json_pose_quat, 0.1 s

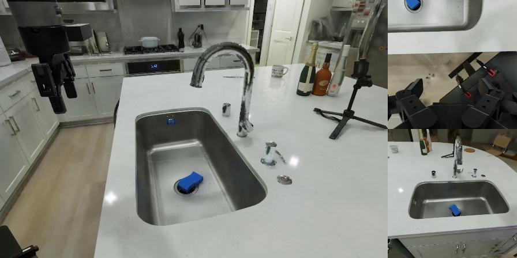R 388 -16 314, 0 1 -100, -66 -75 -1, 85. Camera 201 -511 487, 70 52 -49, 59 -81 -2
{"arm": {"position": [0.388, -0.016, 0.314], "rotation": [0.005, -0.936, 0.352, 0.001], "gripper": 0.085}}

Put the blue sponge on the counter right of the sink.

{"arm": {"position": [0.462, -0.033, 0.284], "rotation": [0.002, -0.939, 0.344, -0.003]}}
